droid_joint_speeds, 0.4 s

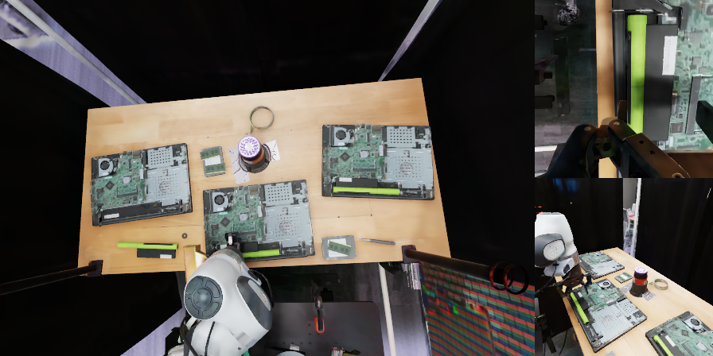R joints 30 3 -2 -164 -21 175 125, 320 195 63, 11 2 -99, 97 22 12, 66. Camera 424 58 861, 16 10 -98, 13 -99 -8

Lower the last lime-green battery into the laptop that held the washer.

[-0.03, 0.11, 0.33, 0.20, -0.07, -0.12, 0.42, 0.21]
